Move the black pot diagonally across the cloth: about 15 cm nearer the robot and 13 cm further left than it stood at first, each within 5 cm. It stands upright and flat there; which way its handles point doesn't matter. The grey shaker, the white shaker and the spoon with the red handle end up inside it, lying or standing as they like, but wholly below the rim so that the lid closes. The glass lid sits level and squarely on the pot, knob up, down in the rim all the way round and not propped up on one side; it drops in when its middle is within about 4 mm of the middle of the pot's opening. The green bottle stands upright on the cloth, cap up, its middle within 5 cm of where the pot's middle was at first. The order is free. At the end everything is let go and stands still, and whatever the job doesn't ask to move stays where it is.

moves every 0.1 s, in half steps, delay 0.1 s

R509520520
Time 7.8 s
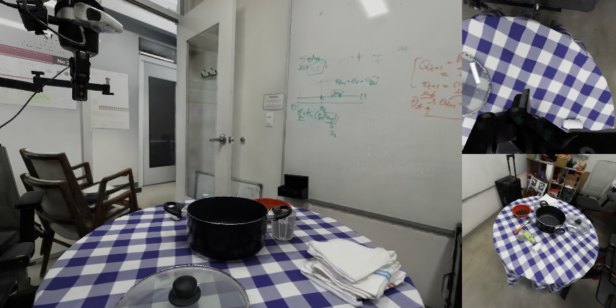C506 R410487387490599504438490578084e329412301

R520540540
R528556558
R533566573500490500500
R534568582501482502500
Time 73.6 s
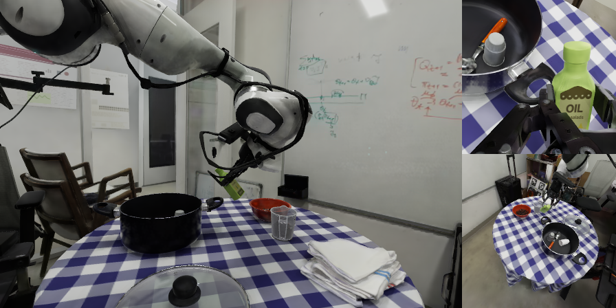C506 R499541430447564556548468582039e430460346

R513510449513532552490
R509516453513532552490
R501526464513530552490
R493532473513530552490
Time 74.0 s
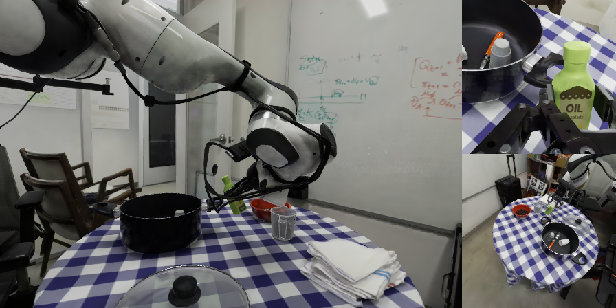C506 R503548419446547570568475569039e435469338

R480540492513530552490
R472540505513528551490
R471520514509520539490
R474514517507516534490
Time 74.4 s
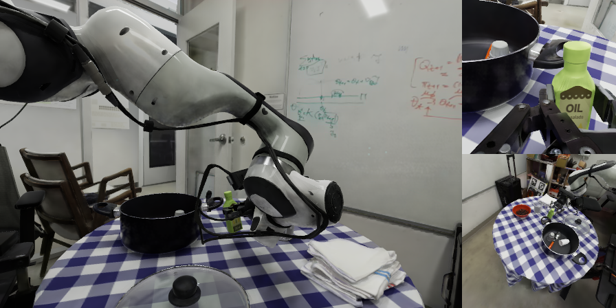C506 R502559415449530581581487557039e437478332

R481506519503512527490
R487504519502512525490
R489502516501510521490
R490500514502510518490
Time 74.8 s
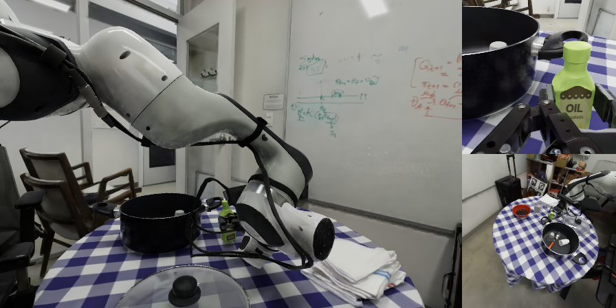C506 R499566415451522584586494551039e438483331

R492492513501508516490
R494488513500506513490
R493492511497502511490
R491498511497502509490
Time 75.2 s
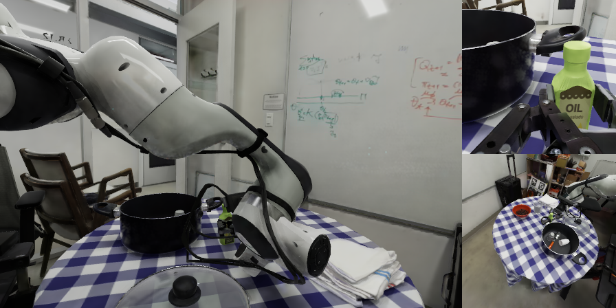C506 R499568416453518587588496548039e438485330

R491500511496500508490
R491504511496500508490
R491508511496500508490
R489508512496500508490
R489508512496500506490
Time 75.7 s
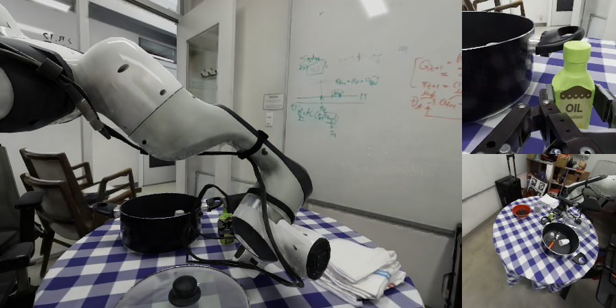C506 R500568416454517587588497547039e438485330

R489508512496498506490
R489508512494498506490
R489508512494498506490
R489508512494498506490
R489508512494498506490
R489508512494498506490
R489508512494498506490
R489508512494498506490
R489508512494498506490
R489508512494498506490
R489508512494498506490
R494504506494498506490
R496502499494498506490
R496502499494498506536
R496502499493498504536
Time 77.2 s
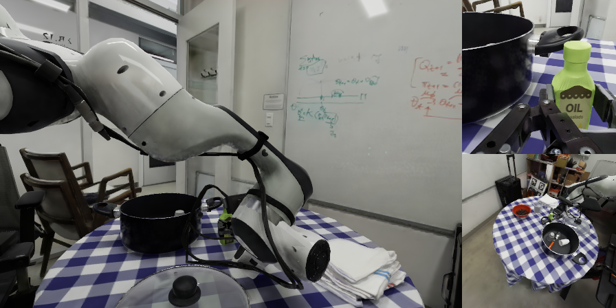C506 R500568416454516587588497547039e438486329

R496502499493498504536
R496498501495498504528
R497490503495496504519
R499484504495496504510
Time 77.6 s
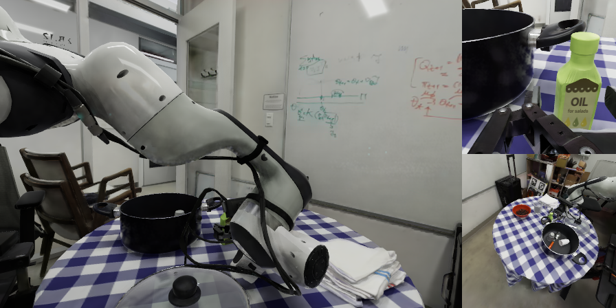C506 R499570415455516588589498546069e438487329

R499484504495496504500
R495486504497496503500
R492490503
R491492499
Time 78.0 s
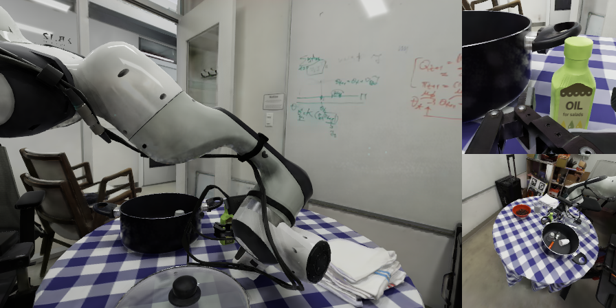C506 R500569416454517587589499546075e438487330

R494494496
R496494495
R499496496
R513476468495500497500
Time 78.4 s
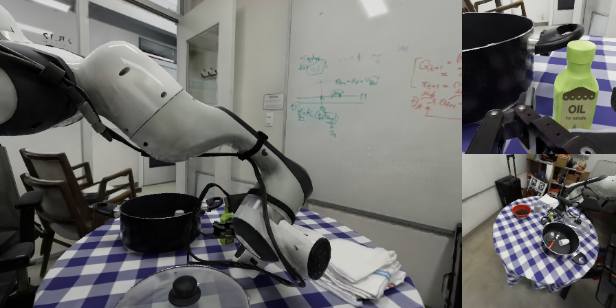C506 R499568416453517587588500548075e438486330

R528454440492500496500
R531442422479500488500
R528438413469500483500
R507442413461500477500
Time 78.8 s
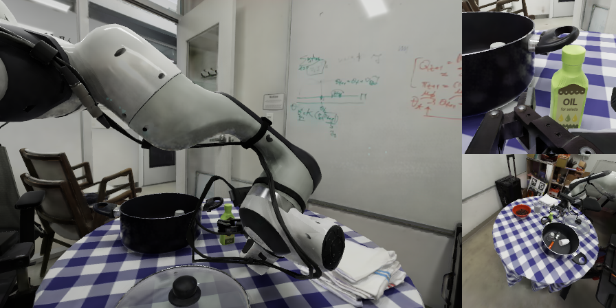C506 R504564408453524585588500548075e438481329

R490448419456500477500
R472460423453500474500
R459468423451500474500
R448478420451500472500
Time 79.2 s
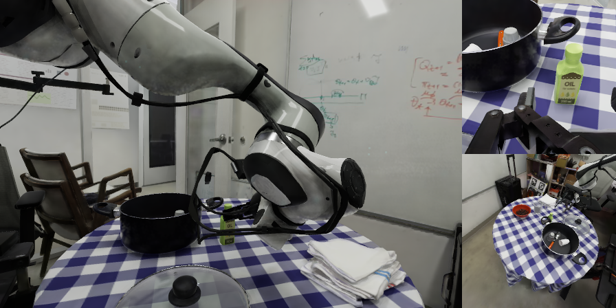C506 R507555395456546577587500549075e434462328

R443484418452500472500
R435492414452500472500
R431498414452500472500
R427506415454498471500
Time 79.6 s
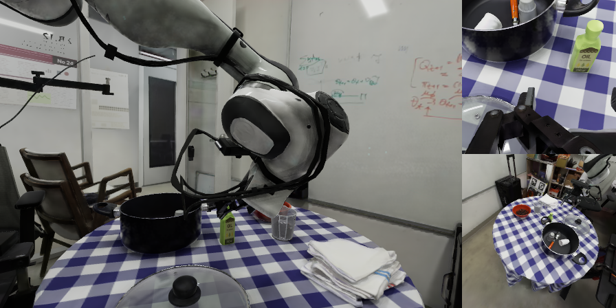C506 R504551383464569563587501549075e425443331

R423514416454498471500
R422524419454498471500
R423532420452498472500
R424540424452498472500
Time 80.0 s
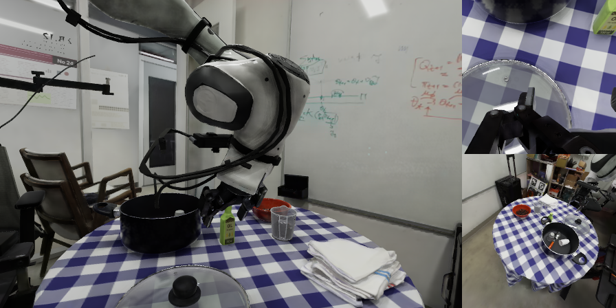C506 R497552370474586544587500549075e414430333

R427546427452498472500
R432548434457496472500
R437544443463496477500
R444538453468496479500
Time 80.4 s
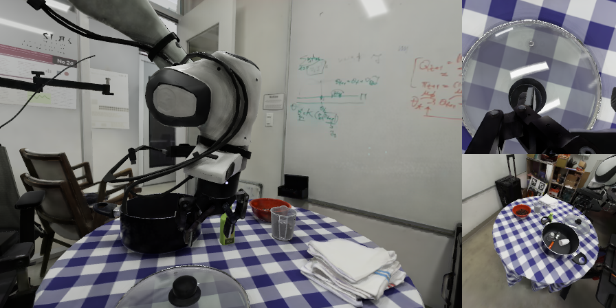C506 R491558359486597522587501549075e406423336

R459526472478496486500
R465522478484496489500
R470518480486496490500
R472520480486496490500
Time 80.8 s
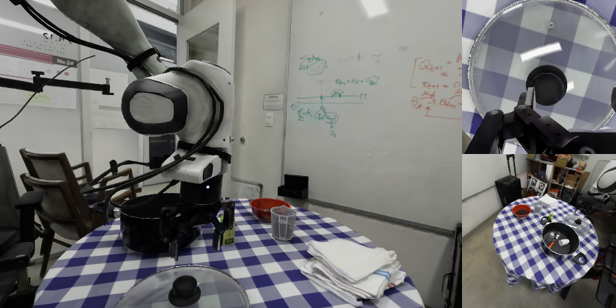C506 R486562353493599511587501549075e402420338

R473520484489494491500
R473518488489494491500
R476516491491494492500
R476516491491494492500
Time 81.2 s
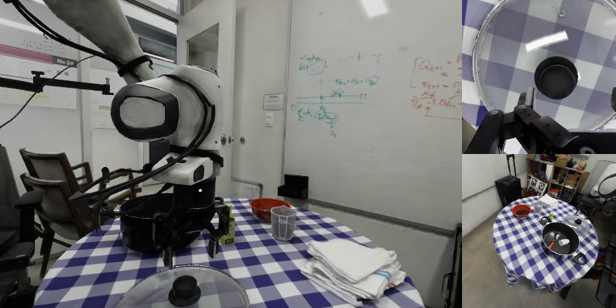C506 R485564350496600504587501549075e401420339

R476516491491494492500
R479512494494494494500
R481508500496494495500
R482506504499496496500
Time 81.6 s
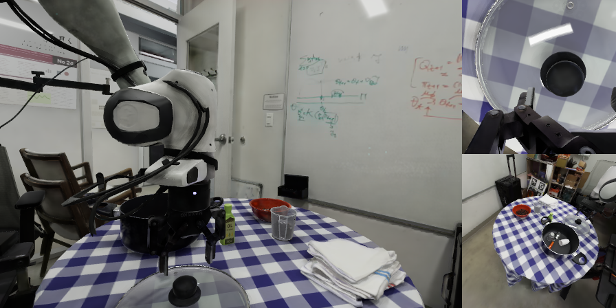C506 R484566348498600501587501549075e401420339

R485504505
R485504505499494496500
R485504507499494498500
R485504507
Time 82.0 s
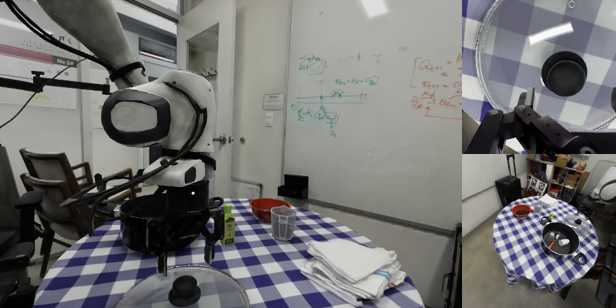C506 R483566348499600500587501550075e400420339

R489504506
R495502504
hold
hold
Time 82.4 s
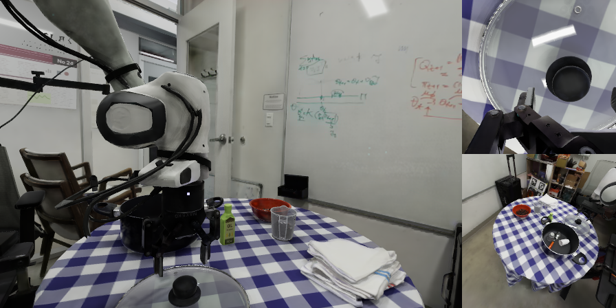C506 R481566348499600500586501551075e400419340

hold
hold
hold
hold
hold
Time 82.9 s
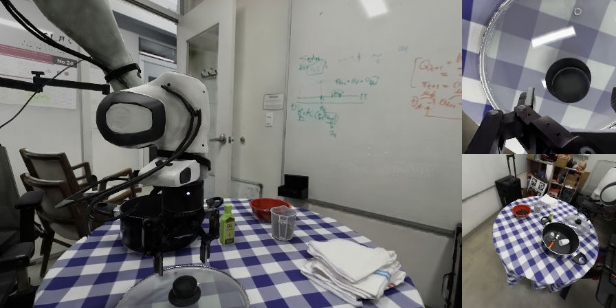C506 R481566349499600500586501551075e400419340

R503500497
R505520496
R507540496
R508548497
R506552498
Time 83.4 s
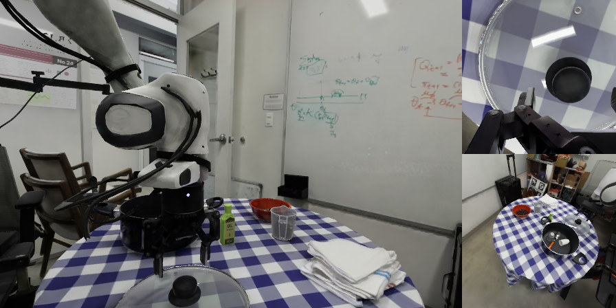C506 R481567348500600500586500551075e400420339

R506544500
R509532503
R509522503500498500495
R512516504502498499495
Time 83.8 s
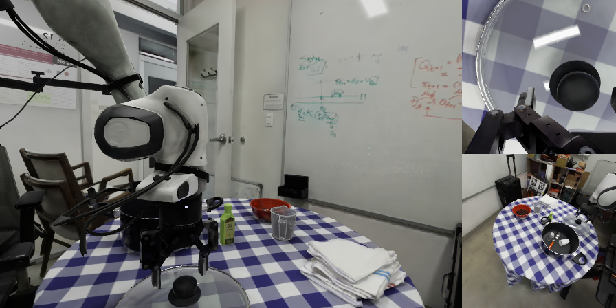C506 R481572348499600499586501551075e403422340

R512514504502500499493
R512516504
R511514503500500500460
R509512501500498500460
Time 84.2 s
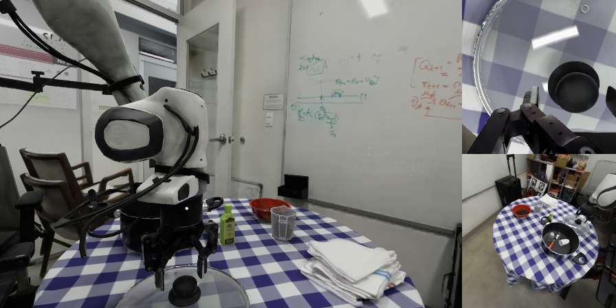C506 R481572348500600500586500551066e404422341

R507508502500500500460
R503504501500500500460
R501500502500500500460
R498500501500500500460
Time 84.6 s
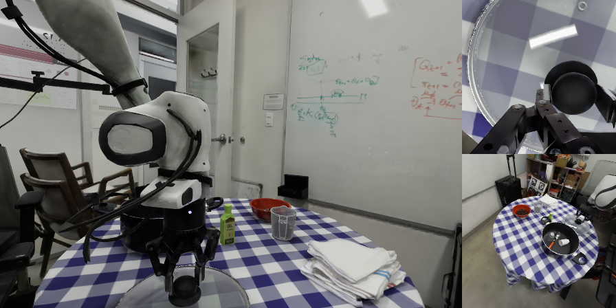C506 R482574348500600500586500551045e405423341

R498500501500500500460
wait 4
R496456506
R491414511
R482374521
R474338528
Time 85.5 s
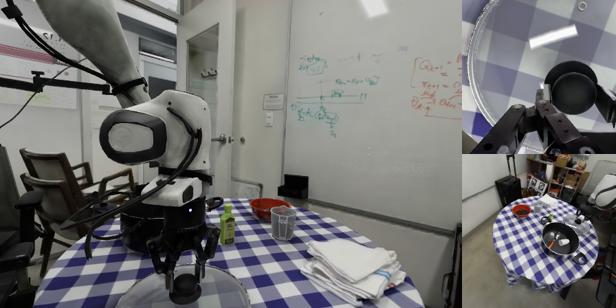C506 R482572349500600500585500552045e403422341

R473360520
R458360527
R447364530
R437370551
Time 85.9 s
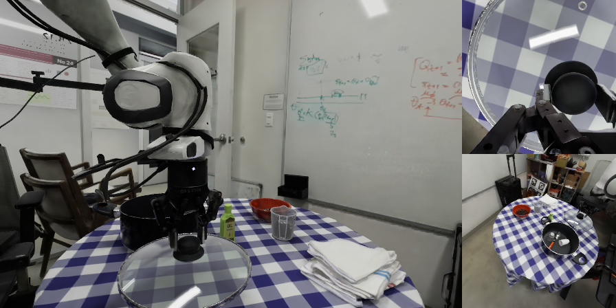C506 R482555355500600501585499553045e393415338

R431372572
R433390577
R436408574
R442426566
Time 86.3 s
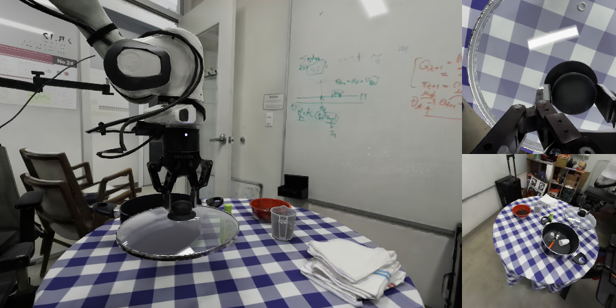C506 R476541368500600501585500553045e383410334

R447438562496506499490
R451444563496506499490
R455446561496506499490
R459448567496506499490
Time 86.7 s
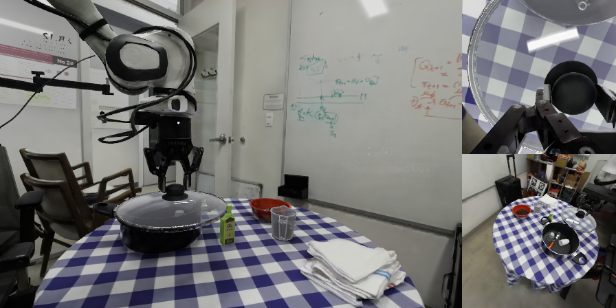C506 R469536380499600502585500553045e379409334

R462448570496504499490
R466450568495504497490
R467458570495506497490
R467466570495506497490
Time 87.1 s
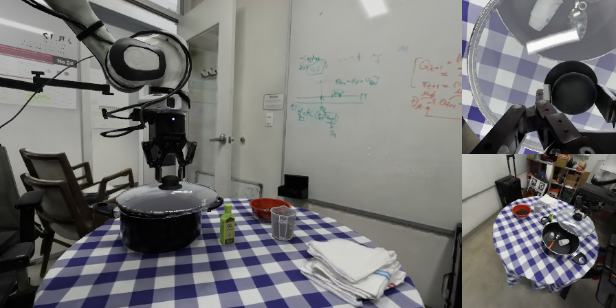C506 R463533393499600502584500554045e377409336

R469472570493506498490
R470486569493506498490
R472500568493506498490
R477506563493506498490
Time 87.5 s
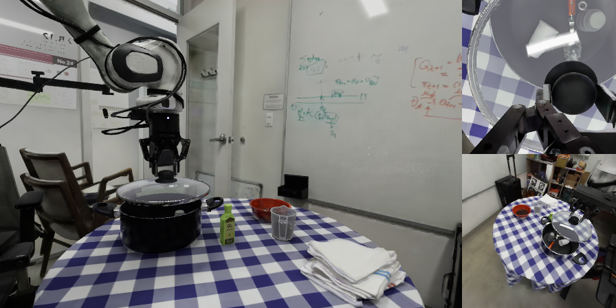C506 R456533405499600502584500554045e377409339

R487502544495506497490
R494502538497506497490
R501498534497508497490
R500496532498508494490
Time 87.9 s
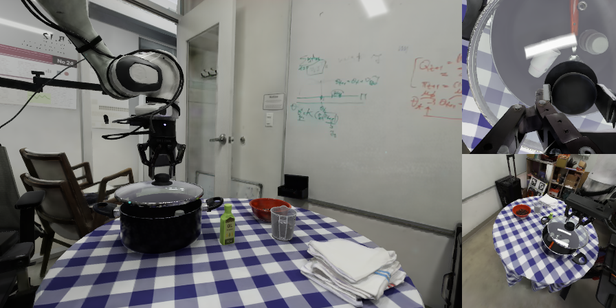C506 R451537413498600500584502554045e378411343

R500494532498506494490
R501492527500506494490
R503488522498506494490
R506486519499506496490
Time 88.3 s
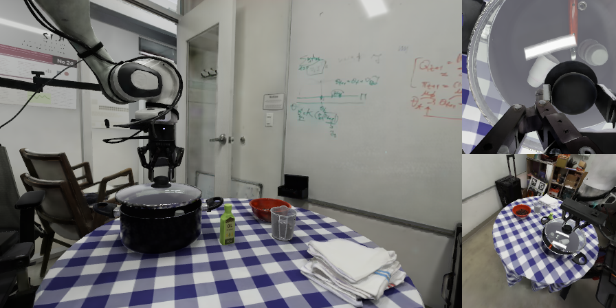C506 R449540417498600500584502554046e380412346

R506484519499506496490
R506484519501506496490
R506484517501506496490
R506482513501506496490
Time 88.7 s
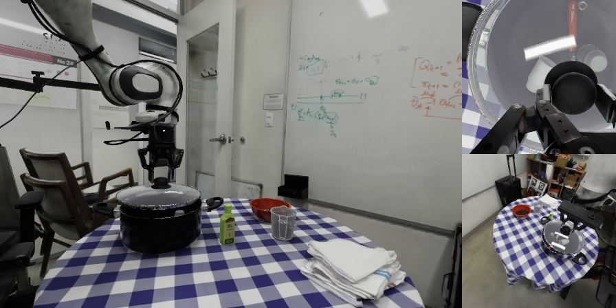C506 R449541420498600500584502554046e380413348

R508480510501508496490
R509478508501508496490
R510476505501508496490
R510476505501506496490
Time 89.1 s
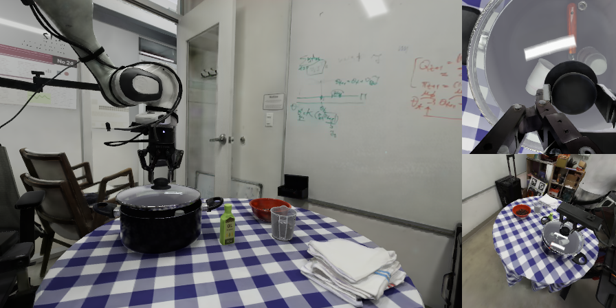C506 R448542420498600500584502554046e380413348

R510476505501506496490
R508478504499504496490
R504482499
R500486494
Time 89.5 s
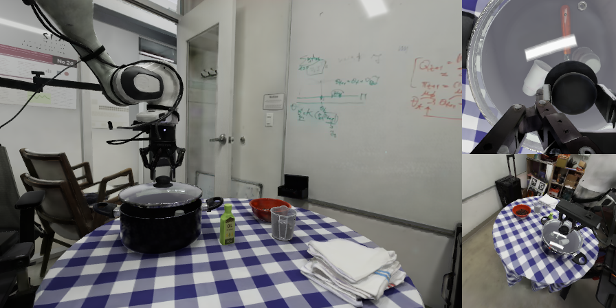C506 R450540422499600501586500552046e380413348

R497490491
R496494489
R496496489
R495498491
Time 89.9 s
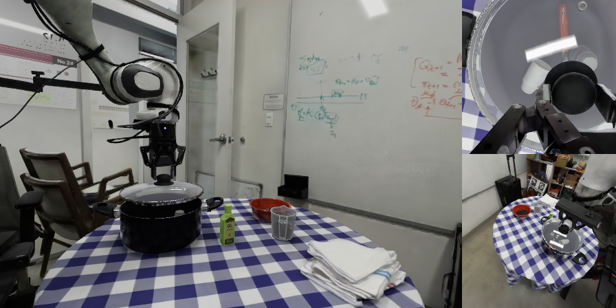C506 R450539422500600500586500551046e380413348

R498500494
R498502494
R499502496
R499502496
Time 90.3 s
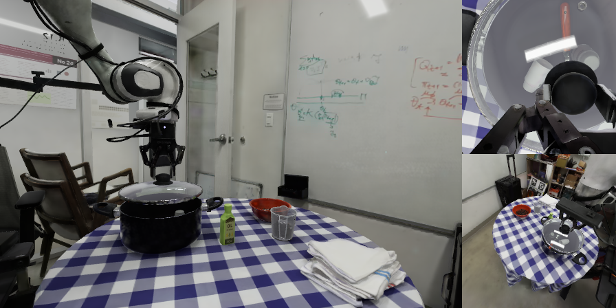C506 R449539421499600499586501552046e380412348

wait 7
R501516502
R500530500
R501538502
R504542505
R507542508
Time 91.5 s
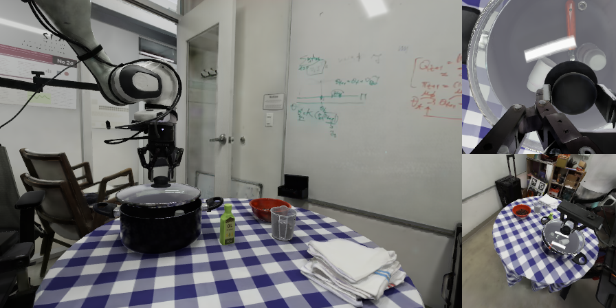C506 R448541420499600499586502551046e380412348

R510538511
R510534511
R511528513
R510524511
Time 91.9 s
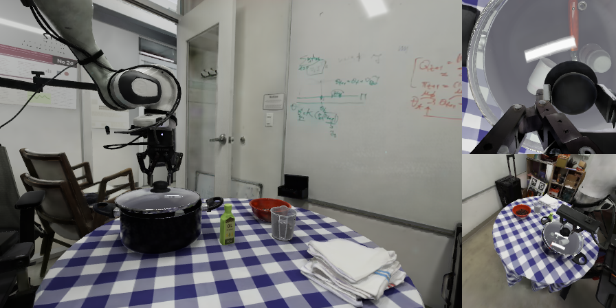C506 R448544419499600498586502551046e381413349

R510522511
R510520511
R510520511
R508522512
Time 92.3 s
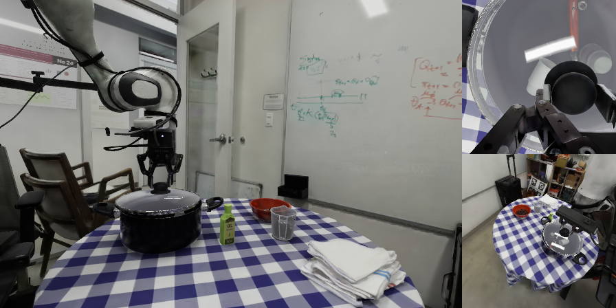C506 R448545419499600498586502551046e381414349

R508522512
R508522512
R508522512
R508522512
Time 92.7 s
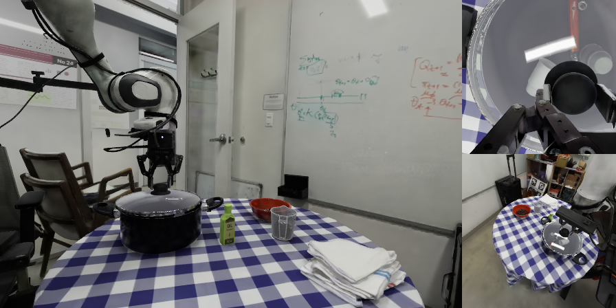C506 R448546419499600498586502551046e381414350

R508522512
R508522512
R508522512
R508520512
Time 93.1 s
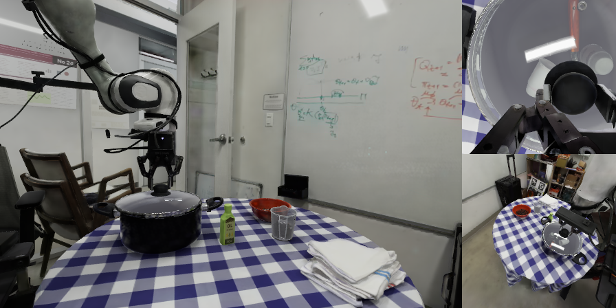C506 R448547419499600498586502551046e382414350

R508518512
R508516512
R508516512
R508514510
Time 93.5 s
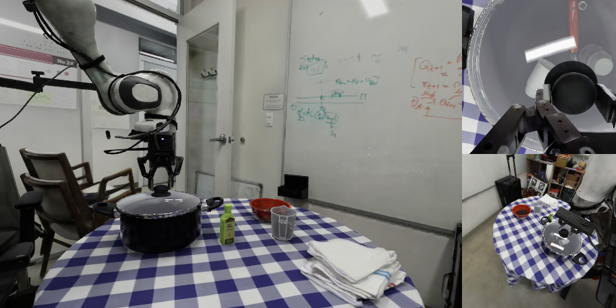C506 R449547420499600499586501552046e382414350

R505514509
R504512507
R502506506
R501504504
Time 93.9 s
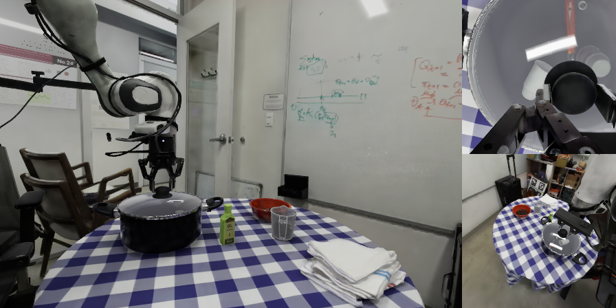C506 R449548420500600499586500552046e383415351

R501504504
R501504504
R499504503
R498504501
R497504499
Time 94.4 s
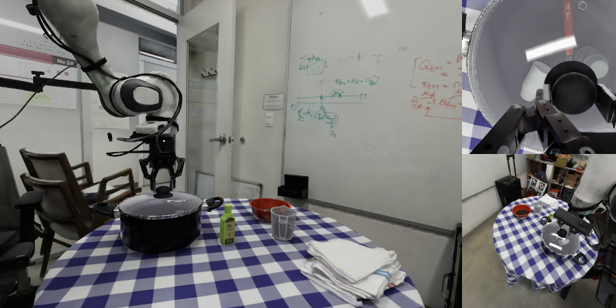C506 R450548421500600500586500551046e383415352

R497504497
R497504497
R497504497
R497504497500500500525
R497504497500500500525
R497504497500500500525
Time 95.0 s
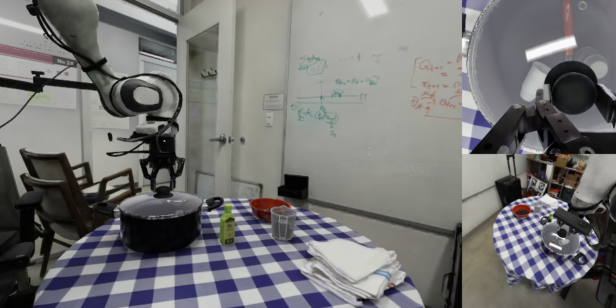C506 R450549421500600500586500551049e383415352

R497502499500500500518
R500496500502500499509
R501490502
R501490502
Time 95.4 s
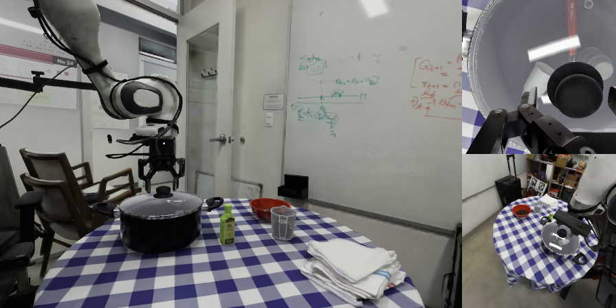C506 R449550421499600499586501552070e383416352

R501490502
R500492500
R499492498
R497494497
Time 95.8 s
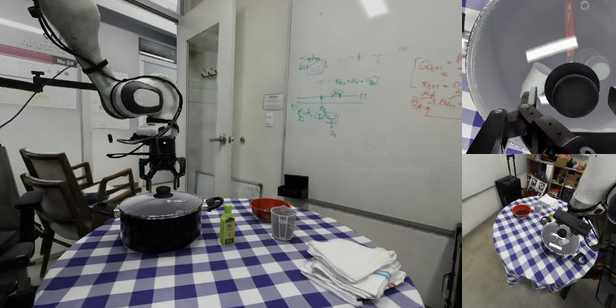C506 R450550421500600500586500552070e383416352

R497496497
R496466495500500500506
R496436495498500501506
R494400494498500501513
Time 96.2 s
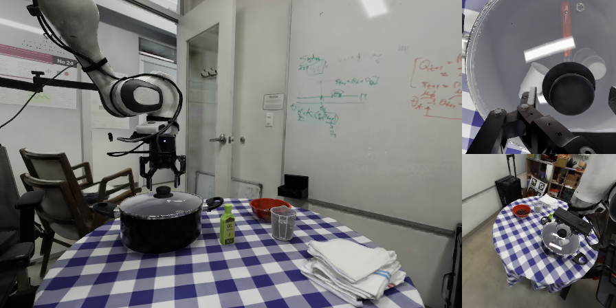C506 R450547422500600501586499552074e382415351

R493374492496500501508
R495400491496500501507
R497438491
R496478489494500500500
